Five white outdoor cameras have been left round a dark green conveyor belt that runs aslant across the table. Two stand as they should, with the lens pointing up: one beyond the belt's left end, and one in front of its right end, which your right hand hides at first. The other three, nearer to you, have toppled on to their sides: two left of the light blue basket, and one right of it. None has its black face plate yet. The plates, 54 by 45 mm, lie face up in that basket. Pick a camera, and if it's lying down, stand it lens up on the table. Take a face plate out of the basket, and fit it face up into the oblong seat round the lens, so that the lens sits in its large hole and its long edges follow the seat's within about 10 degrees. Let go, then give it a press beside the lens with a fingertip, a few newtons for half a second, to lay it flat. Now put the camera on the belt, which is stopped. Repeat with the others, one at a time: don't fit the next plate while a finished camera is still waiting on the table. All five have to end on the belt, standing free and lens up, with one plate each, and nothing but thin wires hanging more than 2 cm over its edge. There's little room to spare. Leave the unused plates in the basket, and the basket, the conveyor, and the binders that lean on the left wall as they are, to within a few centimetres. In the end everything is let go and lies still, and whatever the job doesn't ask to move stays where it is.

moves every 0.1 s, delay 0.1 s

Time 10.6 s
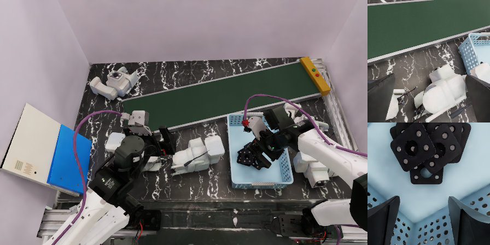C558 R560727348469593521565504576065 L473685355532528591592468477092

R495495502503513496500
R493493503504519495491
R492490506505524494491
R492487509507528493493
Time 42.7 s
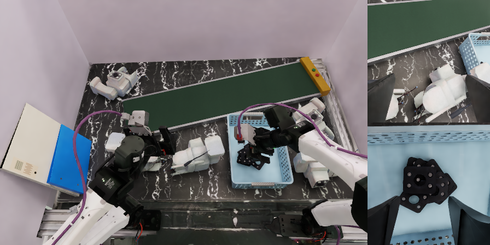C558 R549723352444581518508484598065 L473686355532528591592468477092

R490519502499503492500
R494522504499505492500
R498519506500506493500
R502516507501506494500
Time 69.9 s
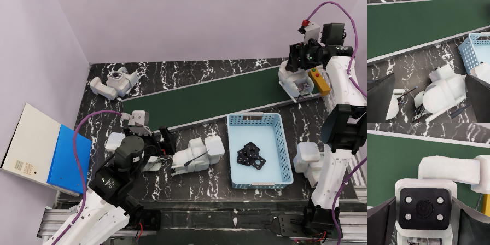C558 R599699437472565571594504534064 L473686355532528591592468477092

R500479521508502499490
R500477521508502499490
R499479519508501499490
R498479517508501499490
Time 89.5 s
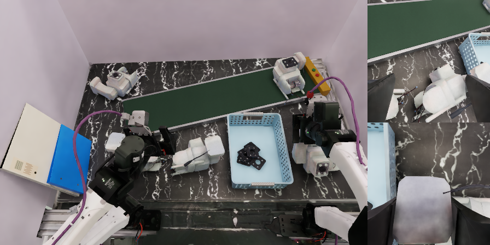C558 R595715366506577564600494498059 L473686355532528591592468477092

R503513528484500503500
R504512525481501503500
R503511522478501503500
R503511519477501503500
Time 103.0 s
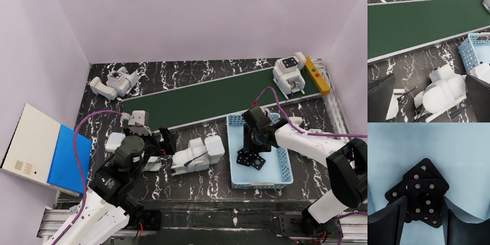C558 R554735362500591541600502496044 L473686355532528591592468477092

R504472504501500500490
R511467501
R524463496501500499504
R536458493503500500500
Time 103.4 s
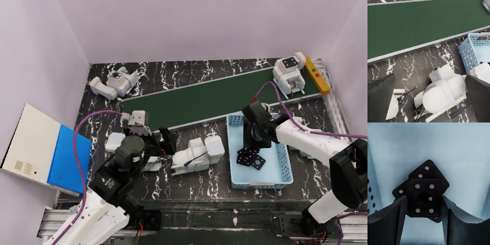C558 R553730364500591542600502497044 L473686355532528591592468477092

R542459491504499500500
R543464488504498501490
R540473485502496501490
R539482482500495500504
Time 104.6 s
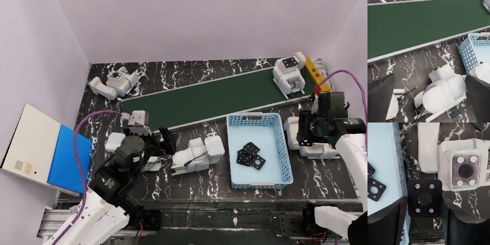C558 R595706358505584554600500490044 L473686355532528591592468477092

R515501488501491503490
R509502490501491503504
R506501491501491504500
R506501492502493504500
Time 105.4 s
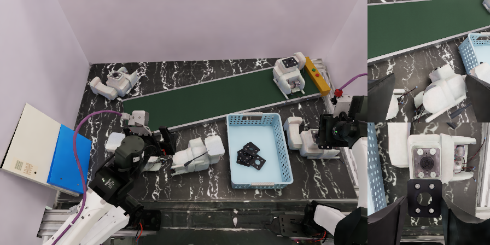C558 R609705354504583556600500494044 L473686355532528591592468477092

R499501496502495504500
R500501496502495504490
R499501496502496504490
R496501497502496504504
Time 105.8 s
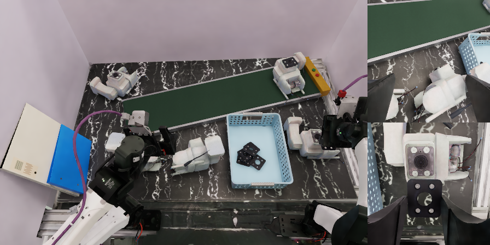C558 R611705353503583556600500495044 L473686355532528591592468477092

R493501498502496504500
R491501498501496504500
R491502498501496504490
R491502498501496504490
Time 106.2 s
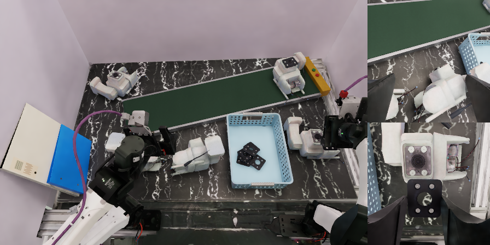C558 R612705353503582557600500495044 L473686355532528591592468477092

R492501498501497503504
R495501498501498502500
R497500499501499501490
hold
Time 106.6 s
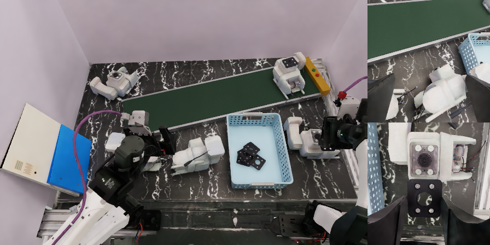C558 R610705353499582558600503498044 L473686355532528591592468477092

R500501500500500500504
hold
R501500500500500500490
R501502506
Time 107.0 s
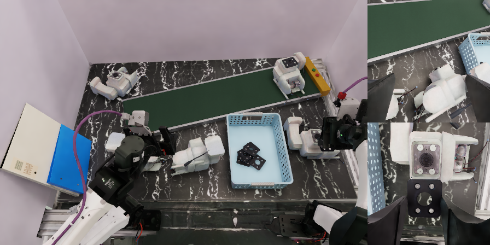C558 R609705352498582558600503499044 L473686355532528591592468477092

R501503512500501501504
R501506521
R500507528500501502490
R501504531502501502490
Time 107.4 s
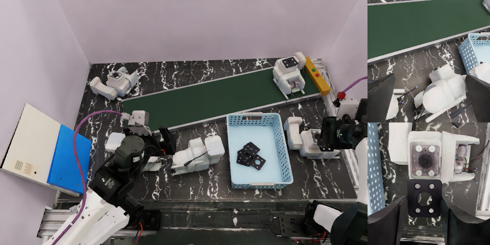C558 R610707354497583555600505498044 L473686355532528591592468477092

R501499531504501501504
R502495528506502500500
R502493526506502499490
R502493525506501499490
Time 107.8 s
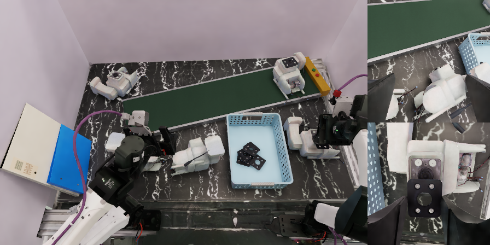C558 R609711358495584554600508498044 L473686355532528591592468477092

R502495523505501499504
R502495521505501499500
R501496518505501499490
R500498515504501499490
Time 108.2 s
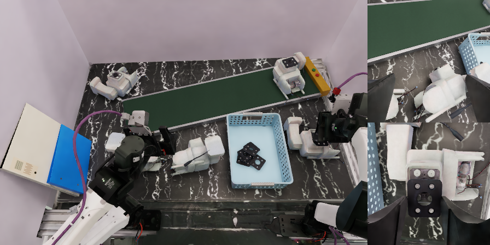C558 R610712361495583555600508498044 L473686355532528591592468477092

R500498513503501499504
R500499511
R500499509502501500490
R500499509
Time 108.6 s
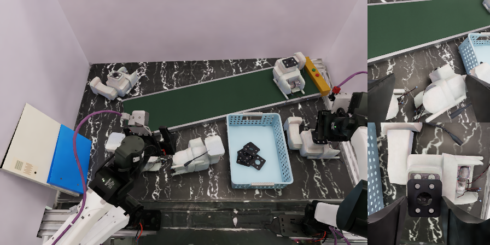C558 R610712363495583556600507498044 L473686355532528591592468477092

R500498508502501500504
R500498508
R500499507502501500490
R500498506
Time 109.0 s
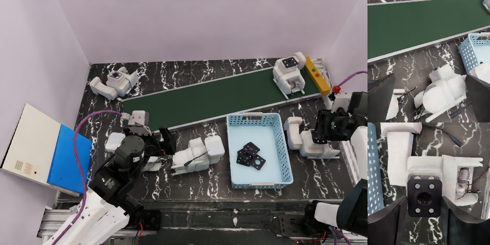C558 R610712364495582557600508498044 L473686355532528591592468477092

R500498504501500499504
R501499502
R501499501500500499490
R502498500
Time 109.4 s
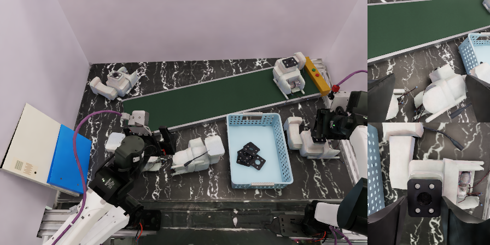C558 R609712365495582557600508498044 L473686355532528591592468477092

R502498500500501499504
R502498500
R502498500500501499490
R501498500
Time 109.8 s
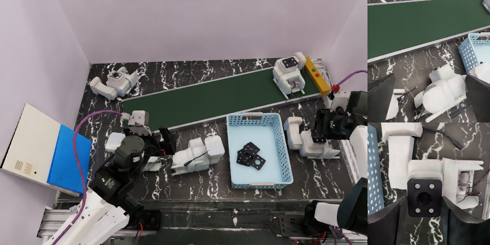C558 R610712365495582557600508497044 L473686355532528591592468477092

R500498500500500500504
R500498501
R500498500500500500490
hold
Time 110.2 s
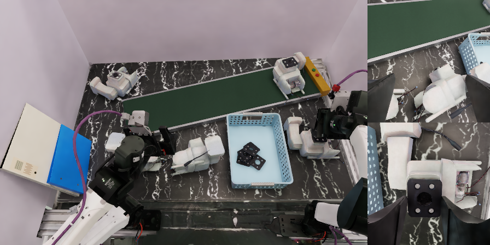C558 R610711365496582558600507497044 L473686355532528591592468477092

R499501498500500500504
R499501498
R500501499500500500490
hold
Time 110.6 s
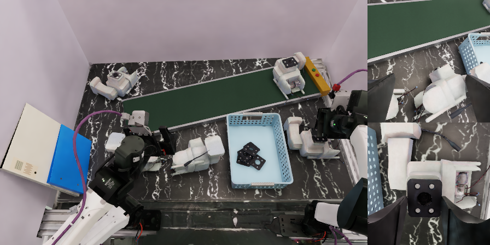C558 R610711365496581558600507497044 L473686355532528591592468477092

R500501499500500500514
R500501499500500500514
R500501499500500500512
hold
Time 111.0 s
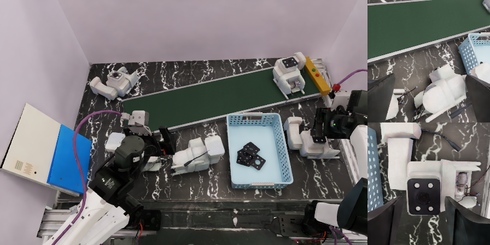C558 R610711365496581558600507497056 L473686355532528591592468477092

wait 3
R499495499
R499489498
R494485496
R488481494
R485483494
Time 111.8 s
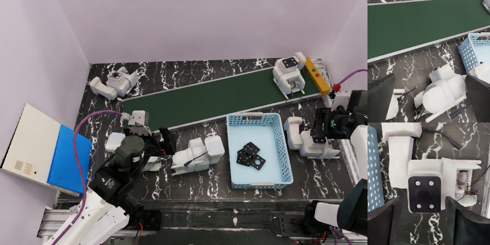C558 R609710364496582558600507497056 L473686355532528591592468477092

R484489493
R488495493
R491499493
R492502493
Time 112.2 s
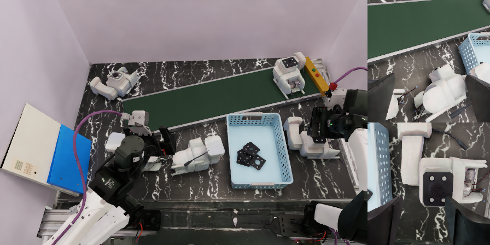C558 R605706364496580560600506498056 L473686355532528591592468477092

R493507492497501501500
R494511492496501501500
R495512493496501501500
R497509495
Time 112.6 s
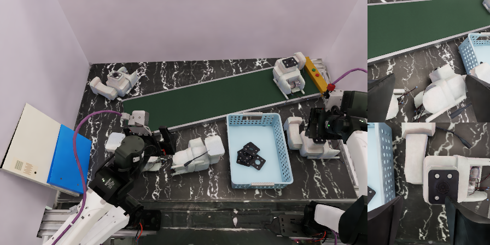C558 R603707362496581559600507498056 L473686355532528591592468477092

R498506497
R499503498
R499503498
R499503498
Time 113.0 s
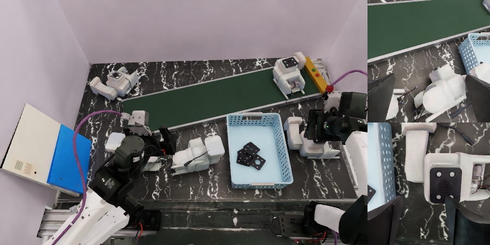C558 R602708362496581558600507497056 L473686355532528591592468477092

R499503498
R499503498
R500502499
hold
hold
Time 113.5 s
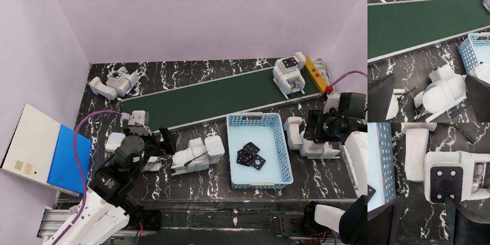C558 R602709361496582557600507497056 L473686355532528591592468477092

hold
R500502499
R500504499
R500508498
R500509499
R501506501
R501504503503500499500
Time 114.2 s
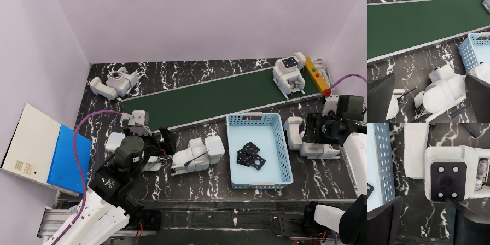C558 R602712360496583555600507497056 L473686355532528591592468477092

R501505503503500499500
R501507501
R501507500
R500509500
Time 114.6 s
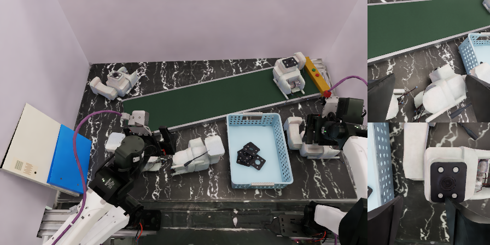C558 R602712360496581558600507497056 L473686355532528591592468477092

R500511498
R500511498
R500511499
R500511499
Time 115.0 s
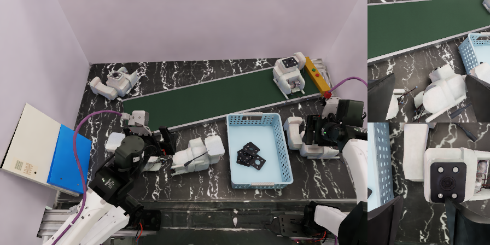C558 R602712360497580560600506497056 L473686355532528591592468477092

R500511499497500501500
R500511499497500501500
R500511499497500501500
R500511498497500501500
R500511498497500501500
R500511498497500501500
R500511498497500501500
R500511498497500501500
R500511498497500501500
R500511498497500501500
R500511498496500501500
R500511498496500501500
R500507498496500501500
R500504499496500501500
R500495500496500501500
R501487501496500501500
R501478502497502501500
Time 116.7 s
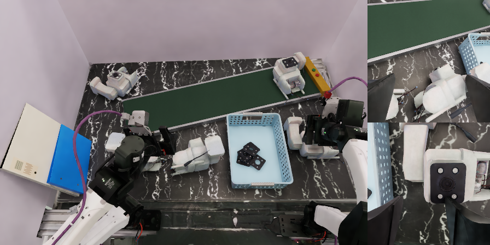C558 R602712360497580559600506497056 L473686355532528591592468477092

R502470503499505500500
R503469504502510498500
R503473504502514497500
R504483502502520496500
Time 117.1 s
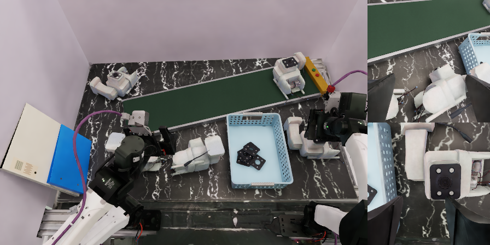C558 R602706361499581559600506493056 L473686355532528591592468477092

R506487502503525495500
R509487503505529494500
R511488503506531494500
R513490503506533493500
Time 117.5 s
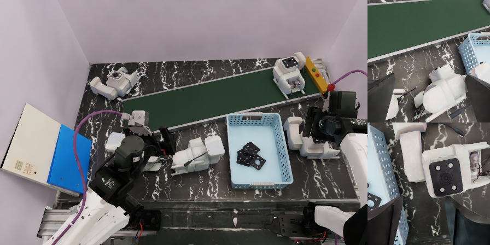C558 R601706361513581557597502475056 L473686355532528591592468477092

R514491503507534493500
R514492503507534492500
R515494503506534492500
R515495502505534492532
